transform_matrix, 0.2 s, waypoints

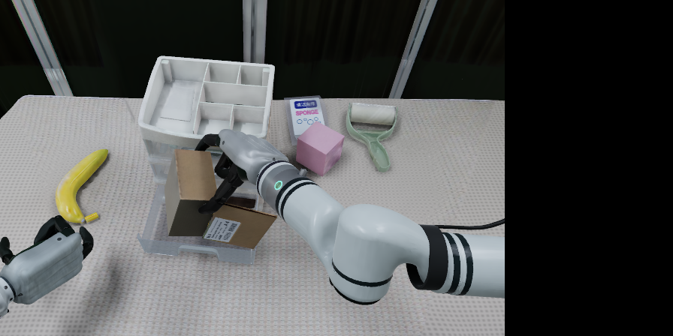R 383 84 194, -15 84 -52, 97 21 7, 89, tips -22 77 135, -33 150 143, -33 83 87, -45 85 69, -60 80 59. L 331 339 108, 77 50 -40, 40 -86 -32, 100, tips -9 69 141, 5 157 147, 14 81 85, 30 86 76, 47 84 69. Camera -1 -1 714, 63 1 -78, 4 -100 1
right matrix: -0.171 0.974 -0.148 0.383 0.497 0.215 0.841 0.084 0.851 0.070 -0.521 0.194; gripper: 0.089; thumb: -0.022 0.077 0.135; index: -0.033 0.150 0.143; middle: -0.033 0.083 0.087; ring: -0.045 0.085 0.069; little: -0.060 0.080 0.059
left matrix: 0.500 0.401 0.768 0.331 -0.083 -0.860 0.503 0.339 0.862 -0.315 -0.397 0.108; gripper: 0.100; thumb: -0.009 0.069 0.141; index: 0.005 0.157 0.147; middle: 0.014 0.081 0.085; ring: 0.030 0.086 0.076; little: 0.047 0.084 0.069

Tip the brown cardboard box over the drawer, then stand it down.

right matrix: -0.111 0.989 -0.101 0.380 0.383 0.136 0.914 0.085 0.917 0.063 -0.394 0.187; gripper: 0.046
left matrix: 0.500 0.401 0.767 0.330 -0.082 -0.861 0.503 0.339 0.862 -0.314 -0.398 0.108; gripper: 0.105; thumb: -0.009 0.070 0.140; index: 0.005 0.156 0.147
